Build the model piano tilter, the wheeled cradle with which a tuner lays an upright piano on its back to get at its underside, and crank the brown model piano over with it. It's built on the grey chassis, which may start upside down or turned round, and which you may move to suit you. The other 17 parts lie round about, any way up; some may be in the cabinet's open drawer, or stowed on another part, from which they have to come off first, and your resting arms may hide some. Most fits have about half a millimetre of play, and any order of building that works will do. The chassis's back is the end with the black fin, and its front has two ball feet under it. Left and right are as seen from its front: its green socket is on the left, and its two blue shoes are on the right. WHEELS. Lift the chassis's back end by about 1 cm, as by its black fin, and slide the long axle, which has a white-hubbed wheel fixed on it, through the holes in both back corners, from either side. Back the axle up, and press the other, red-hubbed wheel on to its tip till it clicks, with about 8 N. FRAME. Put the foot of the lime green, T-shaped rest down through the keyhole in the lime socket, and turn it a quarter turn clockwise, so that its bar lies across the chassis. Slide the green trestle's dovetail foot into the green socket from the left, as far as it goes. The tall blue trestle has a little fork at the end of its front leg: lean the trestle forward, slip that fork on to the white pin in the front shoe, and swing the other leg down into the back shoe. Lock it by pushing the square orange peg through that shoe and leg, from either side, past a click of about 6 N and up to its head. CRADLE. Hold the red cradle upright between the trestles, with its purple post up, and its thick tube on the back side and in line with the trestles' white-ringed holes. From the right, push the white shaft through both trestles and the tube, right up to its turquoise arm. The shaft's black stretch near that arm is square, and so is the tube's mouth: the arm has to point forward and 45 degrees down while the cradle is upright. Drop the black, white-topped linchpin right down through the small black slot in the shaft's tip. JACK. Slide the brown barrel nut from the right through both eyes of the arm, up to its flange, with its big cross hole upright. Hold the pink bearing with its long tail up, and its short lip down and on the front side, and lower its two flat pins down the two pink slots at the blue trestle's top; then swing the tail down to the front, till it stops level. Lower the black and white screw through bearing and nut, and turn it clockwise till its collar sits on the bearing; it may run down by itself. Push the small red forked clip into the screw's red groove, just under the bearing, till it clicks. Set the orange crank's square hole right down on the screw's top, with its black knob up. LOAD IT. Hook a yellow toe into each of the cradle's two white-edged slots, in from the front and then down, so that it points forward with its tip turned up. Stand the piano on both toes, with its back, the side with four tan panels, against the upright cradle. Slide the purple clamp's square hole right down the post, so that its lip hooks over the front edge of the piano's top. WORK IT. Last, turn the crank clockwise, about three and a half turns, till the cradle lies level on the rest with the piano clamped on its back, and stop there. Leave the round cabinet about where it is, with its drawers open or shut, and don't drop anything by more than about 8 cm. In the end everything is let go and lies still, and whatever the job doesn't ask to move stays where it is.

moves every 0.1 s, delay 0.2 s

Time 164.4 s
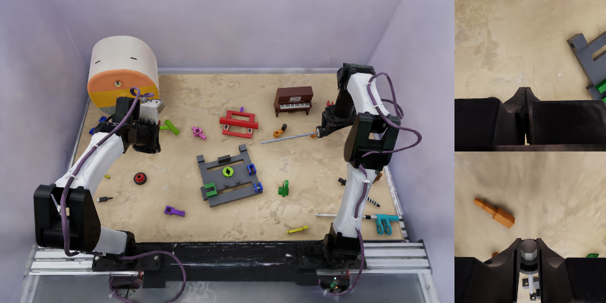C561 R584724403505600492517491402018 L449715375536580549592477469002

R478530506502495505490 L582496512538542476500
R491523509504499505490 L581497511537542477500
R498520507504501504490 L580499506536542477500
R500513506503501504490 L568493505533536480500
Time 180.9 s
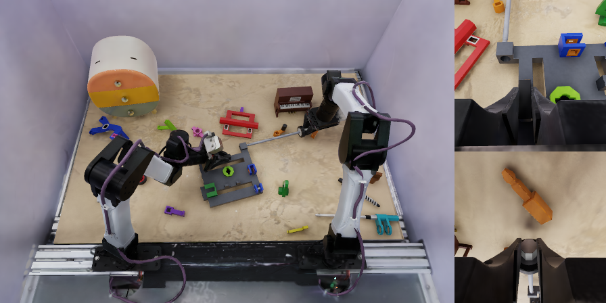C561 R572734407495600506526507404018 L503728374593524526527502404014

R505504499
R504504499
R503504499
R502504499
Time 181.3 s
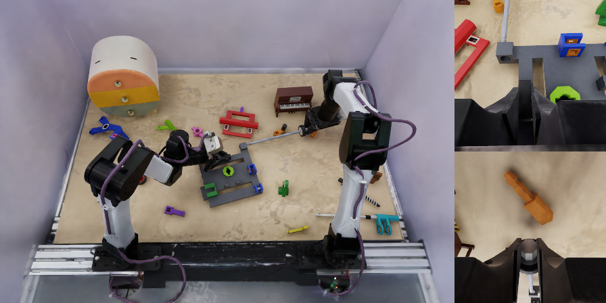C561 R572734407496600507525508404018 L503728374593524526527502404014

R502503499
R501503499
R500503499
R500503500
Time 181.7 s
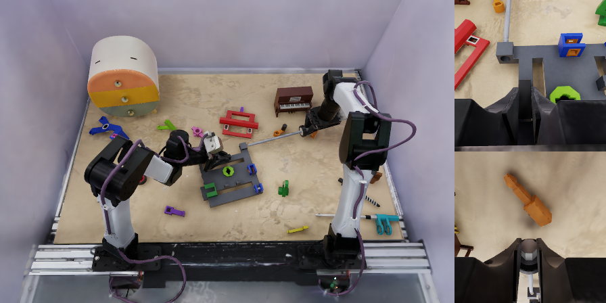C561 R573734407497600507526507404018 L503728374593524526527502404014

R500503500
R499503500
R500502500
hold
hold
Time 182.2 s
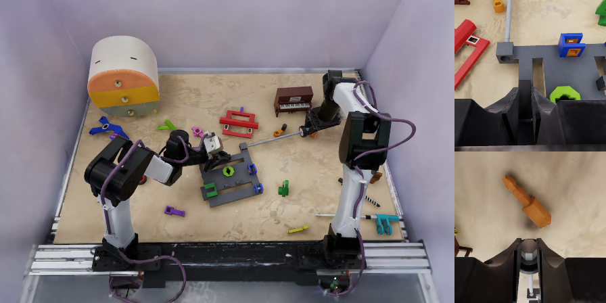C561 R573735407497600506526507404018 L503728374593524526527502404014

hold
R498500500500499502490
R496500500499499503490
R496500500499499503490
R497499500
R497498500
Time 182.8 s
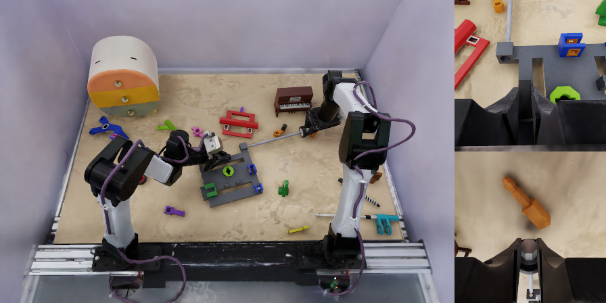C561 R573735407497600506527506404018 L503728374593524526527502404014

R497497499
R497497500
R497499499
R498499499
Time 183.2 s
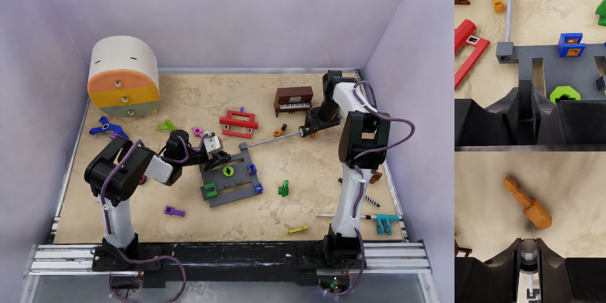C561 R573735407496600505527506404018 L503728374593524526527502404014

hold
hold
hold
hold
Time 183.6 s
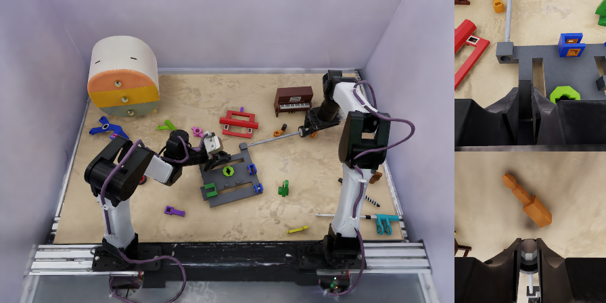C561 R572735407495600505527506404018 L503728374593524526527502404014

R498500500
R494500500
R495500500
R494500500
R493500500
R492500499
R492500499
R492500499
R492500499
R492500499
R492500499
R493500499
R496500499
hold
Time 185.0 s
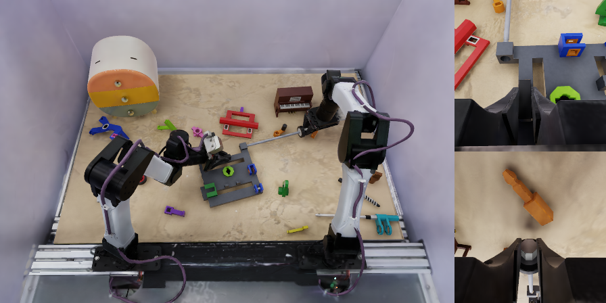C561 R571735407495600505527506404018 L503728374593524526526502404014

hold
hold
R502499501
R502498501
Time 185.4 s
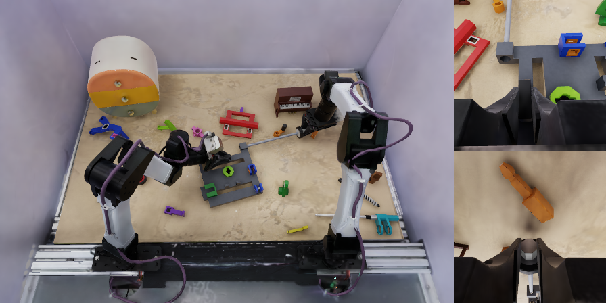C561 R570735406495600504527505404018 L503728374593524526526502404014

R502498501
R502498501
R501497501
R501497501
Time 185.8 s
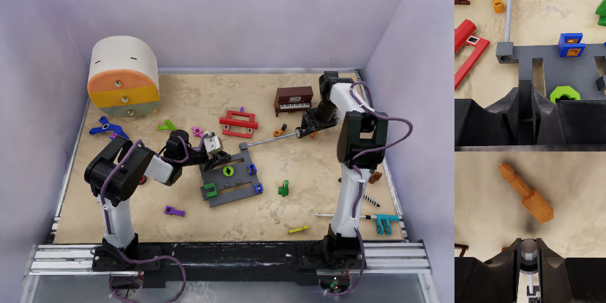C561 R570736406494600504527505404018 L503728374593524526526502404014

R501497501
R501497501
R501497501
R500497501
R500497501
R500497501
R500497501
R500498501
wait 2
R497499500
R494499499
R493499498
R491500497
R488502497
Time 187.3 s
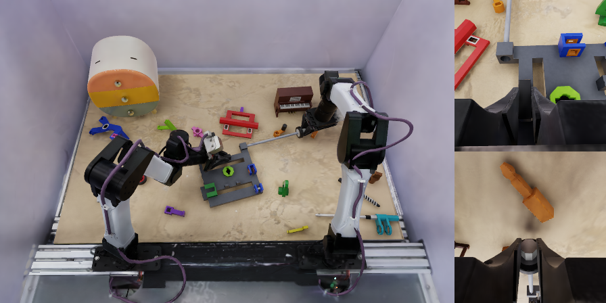C561 R570735406495600505527506404018 L503728374593524526526502404014

R487503497
R487503497
R487503497
R489503497
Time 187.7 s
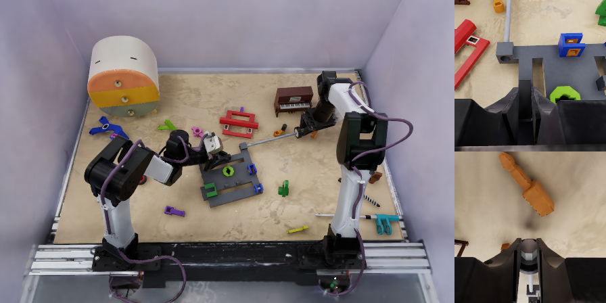C561 R568735406495600505527506404018 L503728374593524526526502404014

R491503498
R494503498
R496503499
R496503498
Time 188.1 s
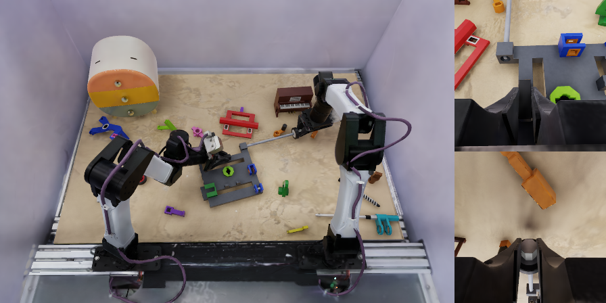C561 R566735405495600505527506404018 L503728374593524526526502404014

R496503499
R496503499
R497502499
R499502499
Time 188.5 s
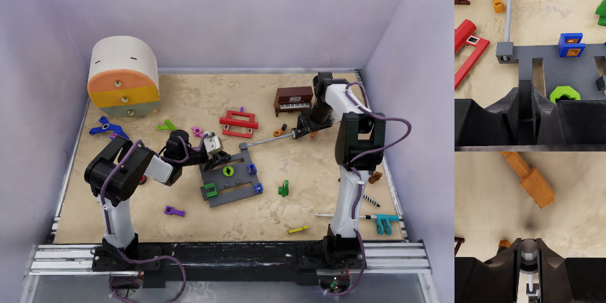C561 R565735405495600505527506404018 L503728374593524526526502404014

hold
hold
hold
R498501499
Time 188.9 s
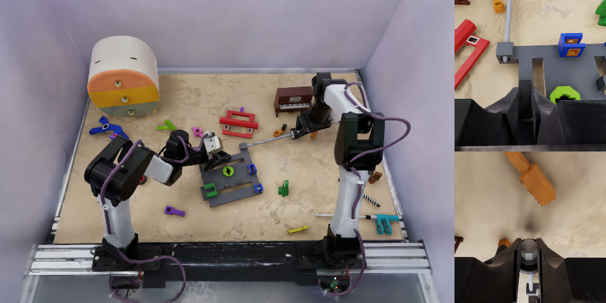C561 R564735404495600504527506404018 L503728374593524526526502404014

R495501498
R493501498
R491500498
R491499498
R492498498
R492498498
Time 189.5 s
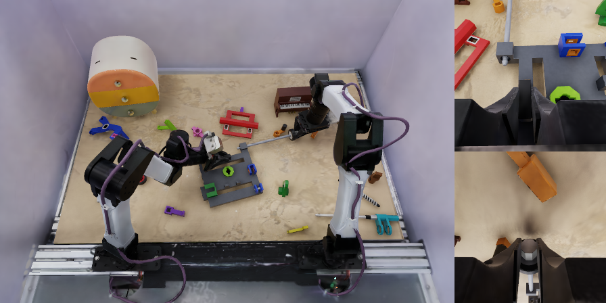C561 R562736404494600504526505404018 L503728374593524526526502404014

R492497498
R493497498
R493497498
R493497498
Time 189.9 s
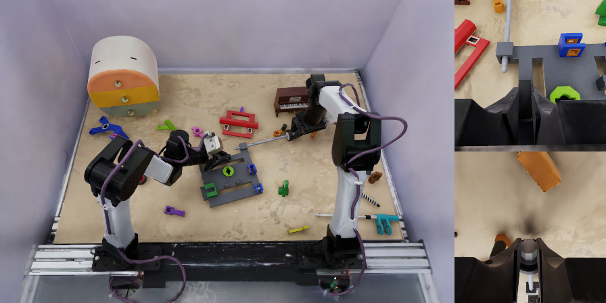C561 R560736403494600504527505404018 L503728374593524526526502404014

R494497499
R493497499
R493498498
R493498498
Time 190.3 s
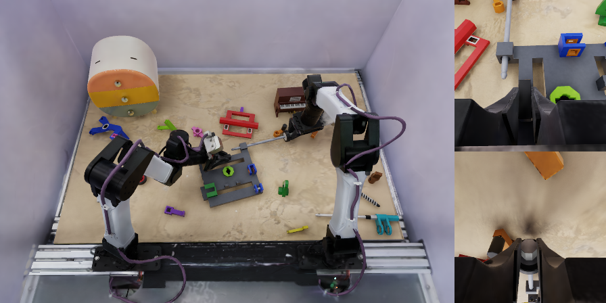C561 R557736403494600504527505404018 L503728374593524526526502404014

R493497498
R493497498
R494497499
R494497499
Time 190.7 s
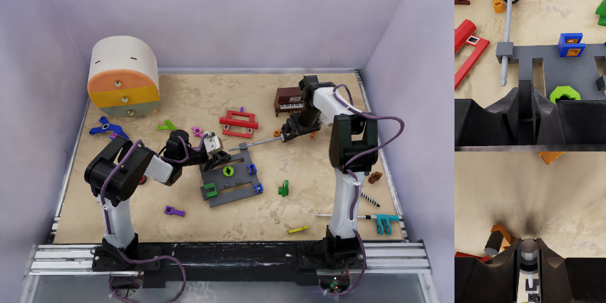C561 R555736402494600504527505404018 L503728374593524526526502404014

R493497499
R494497498
R493497498
R493497498
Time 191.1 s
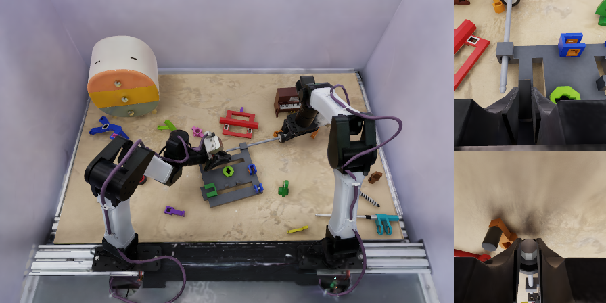C561 R552736401494600504527505404018 L503728374593524526526502404014

R494497499
R494498499
R494498499
R494498498
